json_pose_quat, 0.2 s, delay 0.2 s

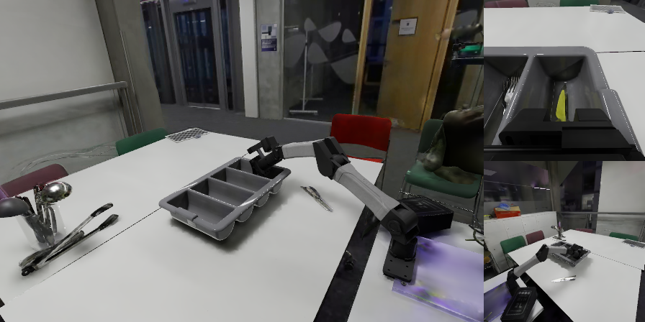R 644 -193 32, 78 0 -63, -1 -100 -2, 10. Camera 14 753 646, 55 -73 -41, -81 -58 -5
{"arm": {"position": [0.644, -0.193, 0.032], "rotation": [0.004, -0.901, 0.010, -0.433], "gripper": 0.010}}

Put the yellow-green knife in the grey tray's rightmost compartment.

{"arm": {"position": [0.646, -0.195, 0.037], "rotation": [0.001, -0.899, 0.008, -0.438], "gripper": 0.000}}
